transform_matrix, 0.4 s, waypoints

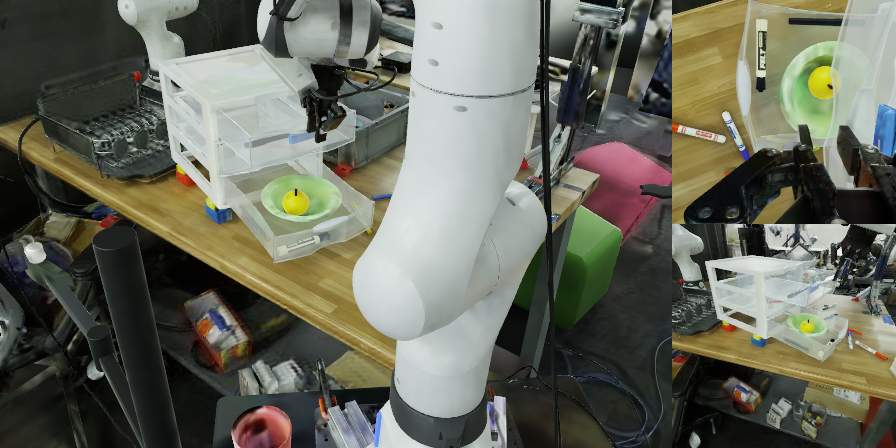R 575 117 292, 23 13 -97, 86 45 26, 22. Camera -531 169 793, 84 -7 -54, -8 -100 0
matrix: -0.466 0.856 0.226 0.575 0.885 0.448 0.126 0.117 0.007 0.259 -0.966 0.292; gripper: 0.022

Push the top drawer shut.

matrix: -0.476 0.854 0.211 0.637 0.880 0.463 0.110 0.148 -0.004 0.238 -0.971 0.285; gripper: 0.023
